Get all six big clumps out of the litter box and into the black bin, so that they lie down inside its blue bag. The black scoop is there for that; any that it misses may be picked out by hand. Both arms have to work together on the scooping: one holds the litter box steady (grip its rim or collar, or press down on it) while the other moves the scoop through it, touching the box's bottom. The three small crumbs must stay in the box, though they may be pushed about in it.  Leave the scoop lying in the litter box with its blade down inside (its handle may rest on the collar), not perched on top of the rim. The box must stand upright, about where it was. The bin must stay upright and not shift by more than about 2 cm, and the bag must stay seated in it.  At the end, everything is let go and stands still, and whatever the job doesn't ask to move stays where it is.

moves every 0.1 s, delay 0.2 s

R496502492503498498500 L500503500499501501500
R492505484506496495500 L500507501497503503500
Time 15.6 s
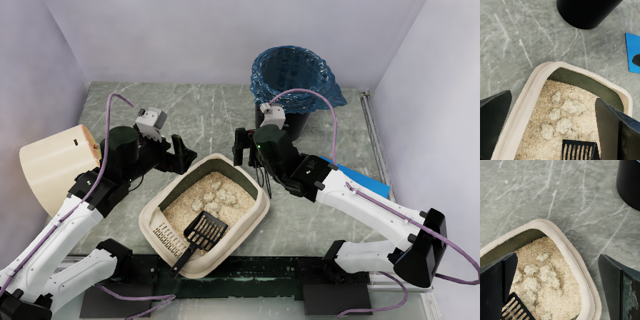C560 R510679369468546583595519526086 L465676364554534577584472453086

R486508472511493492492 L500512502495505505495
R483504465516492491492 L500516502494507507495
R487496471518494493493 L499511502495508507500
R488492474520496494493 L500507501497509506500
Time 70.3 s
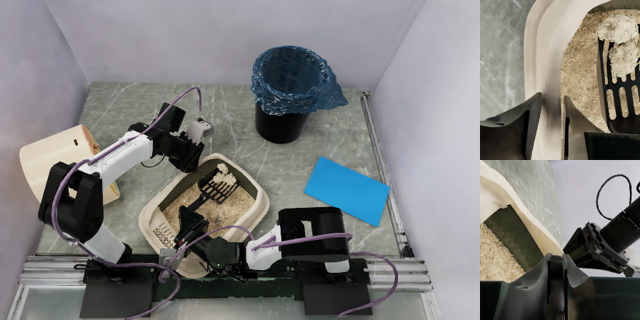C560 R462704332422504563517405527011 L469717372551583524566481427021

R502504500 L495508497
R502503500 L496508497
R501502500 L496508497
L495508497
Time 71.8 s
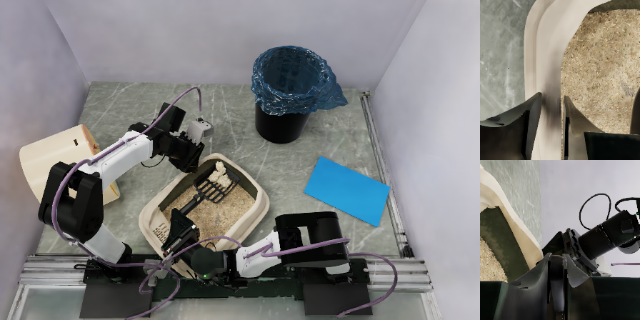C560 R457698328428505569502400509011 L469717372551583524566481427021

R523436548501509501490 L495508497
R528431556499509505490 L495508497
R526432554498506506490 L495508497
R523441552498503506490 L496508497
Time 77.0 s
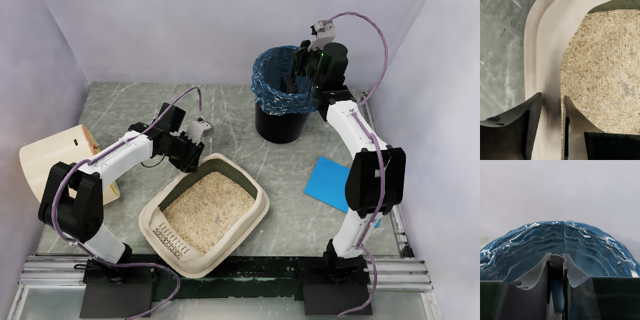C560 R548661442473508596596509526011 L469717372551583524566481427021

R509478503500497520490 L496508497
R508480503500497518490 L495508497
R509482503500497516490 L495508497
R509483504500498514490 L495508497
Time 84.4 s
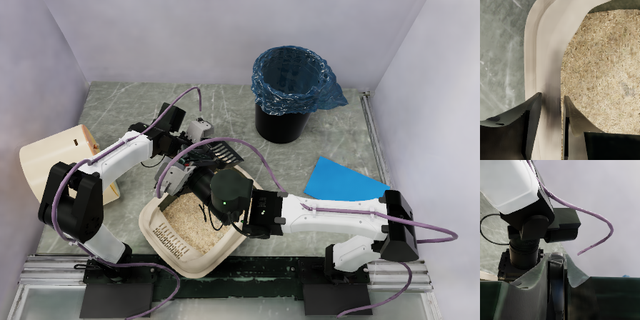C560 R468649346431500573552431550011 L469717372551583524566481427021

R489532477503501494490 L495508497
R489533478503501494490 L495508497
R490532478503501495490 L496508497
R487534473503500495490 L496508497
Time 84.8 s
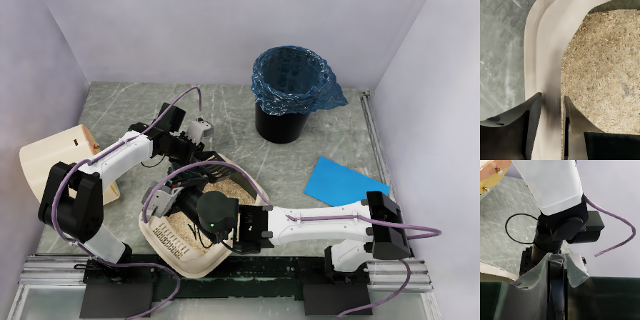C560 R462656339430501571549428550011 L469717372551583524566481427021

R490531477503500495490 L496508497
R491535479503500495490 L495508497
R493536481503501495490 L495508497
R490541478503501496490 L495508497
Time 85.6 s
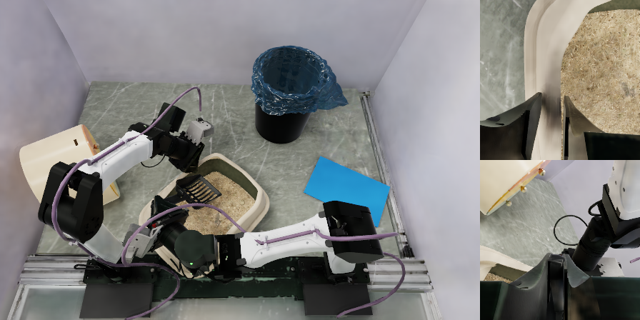C560 R451673325426503568542424550011 L469717372551583524566481427021

R500539488502502497490 L495508497
R501541489502502497490 L495508497
R502539490503502498490 L496508497
R500544490503502498490 L496508497
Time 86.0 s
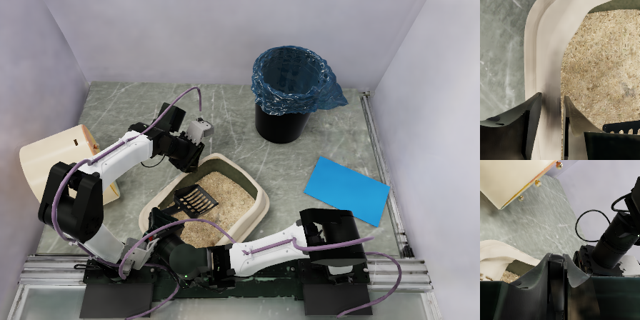C560 R448684322427504568541423549011 L469717372551583524566481427021

R503539491503502497490 L495508497
R504540491503502496490 L495508497
R504537491503502497490 L495508497
R504534492503502498490 L496508497
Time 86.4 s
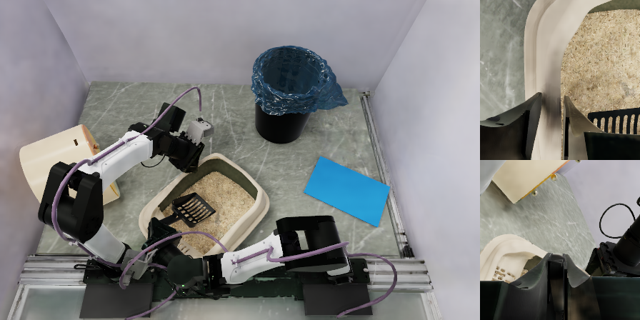C560 R446695320427504568540422548011 L469717372551583524566481427021

R504538491504502496490 L496508497
R505535492504502497490 L496508497
R506527494503502498490 L495508497
R506522495503502498490 L495508497
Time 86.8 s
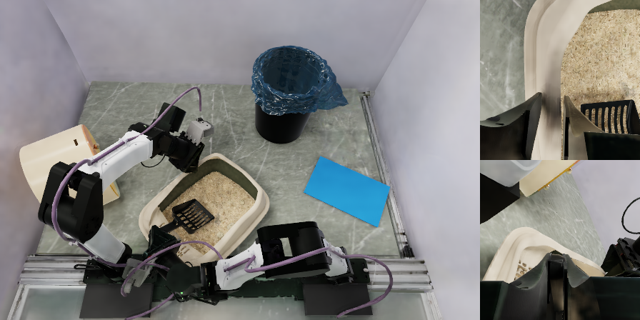C560 R444705318427504568539421547011 L469717372551583524566481427021

R507511496502502499490 L495508497
R508505496502502499490 L496508497
R507504497 L496508497
R507505496 L496508497
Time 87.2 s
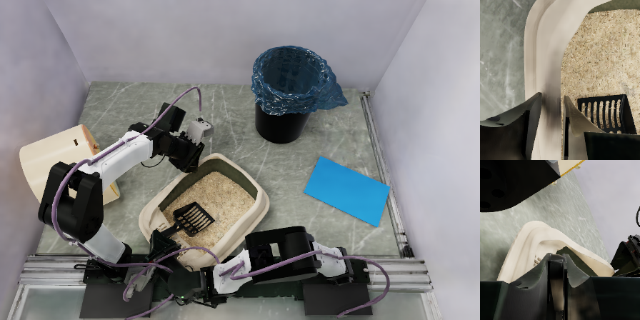C560 R444711317427503568538419545011 L469717372551583524566481427021

R507506496501502498516 L495508497499500502530
R507506496501502498516 L495508497499500502530
R507506497501502498515 L496507497499500502524
R506505499 L499502500
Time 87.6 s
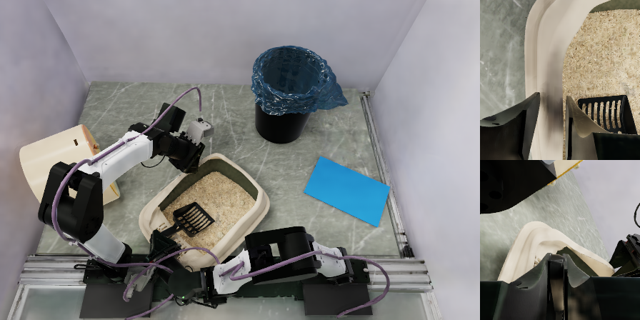C560 R444711317427503568539420545018 L469718372550583524566481427037

R505504501 L500499502
R504504502 L500499502
R502503501 L500498501
R510501492 L494486497
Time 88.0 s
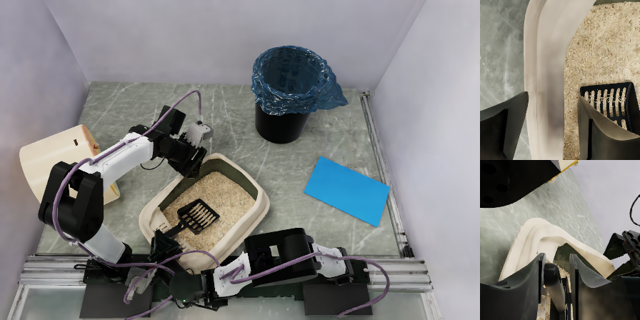C560 R445711316428503570540420544026 L468719371549584523566482428050

R519499483 L486473493
R519498482 L486471491
R519484479 L481461487
R520473484499501503500 L481456484502501498500
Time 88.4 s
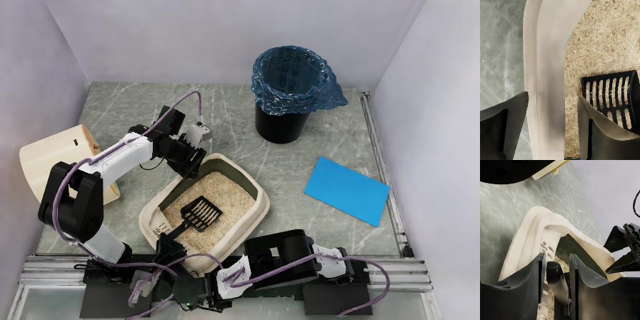C560 R448714315429504570537418543026 L467719370548585522566482427050

R521468487499502504500 L482457482501501497500
R522454482499501504500 L476454471500502497500
R525445478499501503500 L472452462500502497500
R520456484 L478462466499502497500
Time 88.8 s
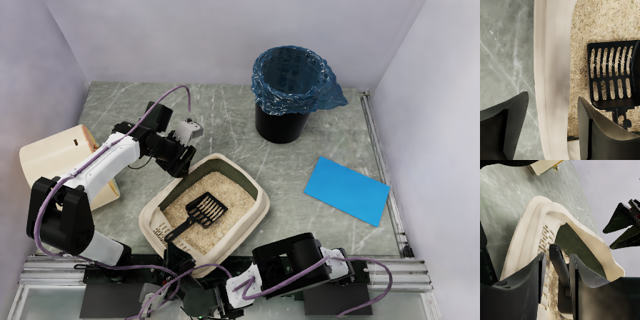C560 R454712307427504569536418543026 L460710367547585524567484427050

R513470492 L489472476499502497500
R506489501 L499484486498503497500
R503501504501502496500 L502491492497502497500
R502500504501501497500 L502491494498502497500
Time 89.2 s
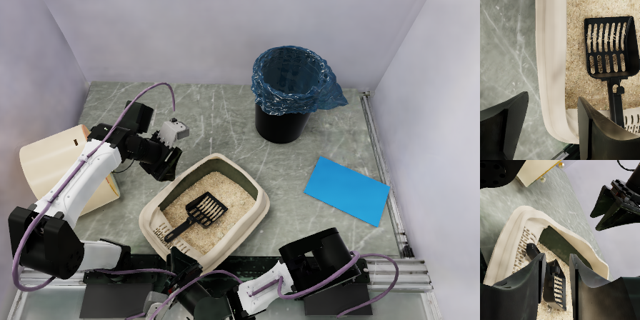C560 R459699302427501568541420545026 L453702360547585525567485427050

R501498503 L503491496499501497500
R500496502 L503491498
R500495502 L502494499
R500494501 L501496499
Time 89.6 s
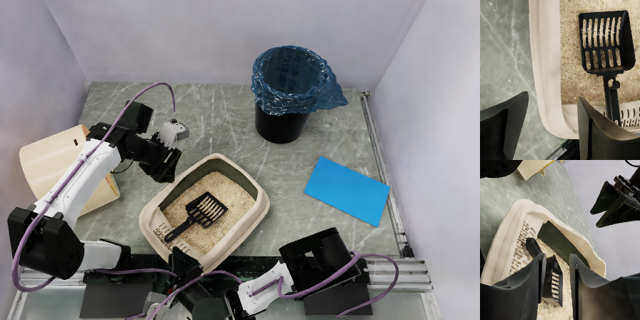C560 R460700302428503569537418543026 L453701358548585523565483426050

R500494501
R499495500
R499498500
hold
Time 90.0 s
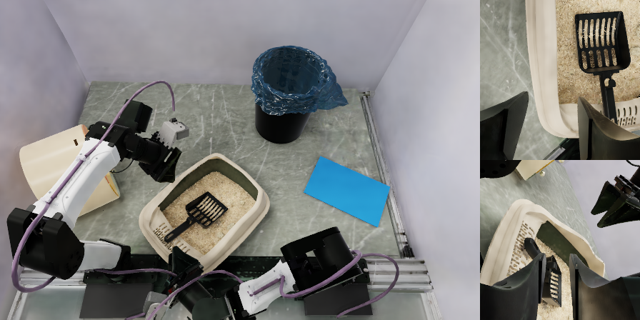C560 R460699302428503569538418543026 L454700358549584522565481426050

hold
hold
hold
hold
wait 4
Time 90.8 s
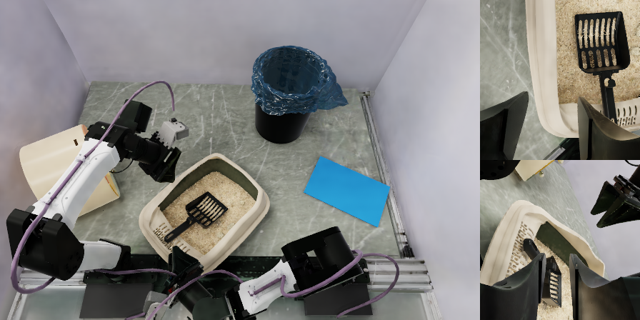C560 R460699302428503569538418543026 L454699358550584522565481426050

hold
hold
hold
hold
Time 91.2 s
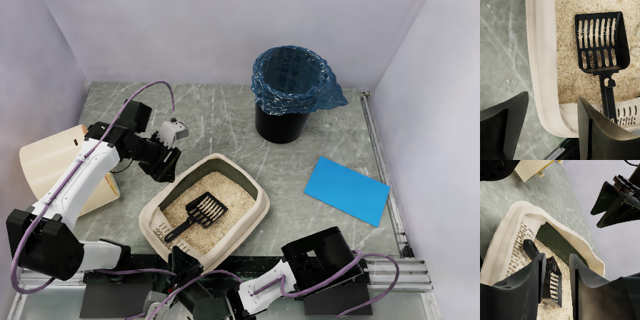C560 R460699302428503569539419543026 L454699358550584523565481426050

done
